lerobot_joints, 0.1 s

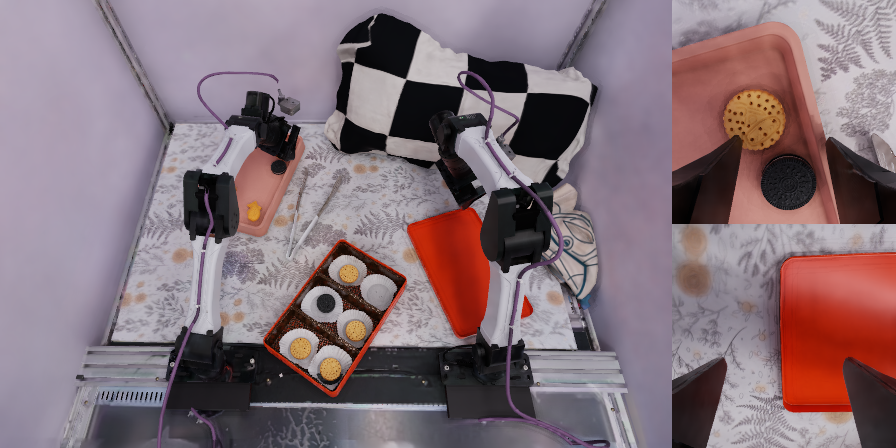R joints 11 120 106 -73 30 82, 413 -281 122, 14 -48 -87, -95 -30 1, 89. L joints -8 147 130 -36 18 17, 601 184 59, 54 -37 -76, -54 -84 3, 61. Camera -180 6 971, 50 2 -86, 1 -100 -2
{"right_j1.pos": 10.5, "right_j2.pos": 119.8, "right_j3.pos": 105.7, "right_j4.pos": -73.1, "right_j5.pos": 29.7, "right_j6.pos": 82.1, "right_grip.pos": 100, "left_j1.pos": -7.6, "left_j2.pos": 146.9, "left_j3.pos": 130.4, "left_j4.pos": -36.2, "left_j5.pos": 17.8, "left_j6.pos": 17.4, "left_grip.pos": 68}

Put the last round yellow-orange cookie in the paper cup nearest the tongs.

{"right_j1.pos": 10.5, "right_j2.pos": 119.8, "right_j3.pos": 105.7, "right_j4.pos": -73.1, "right_j5.pos": 29.7, "right_j6.pos": 82.1, "right_grip.pos": 100, "left_j1.pos": -6.4, "left_j2.pos": 148.2, "left_j3.pos": 133.7, "left_j4.pos": -34.4, "left_j5.pos": 16.8, "left_j6.pos": 15.9, "left_grip.pos": 69}
